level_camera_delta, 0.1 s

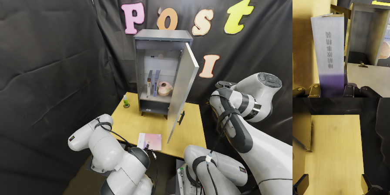R 459 489 438, 12 88 46, 96 1 -27, 89. L 14 986 350, 36 1 93, -10 -99 5, 31. Camera 1061, 0 69 73, 100 0 0

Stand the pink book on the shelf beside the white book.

R500500500500500500501 L500424515499503481469
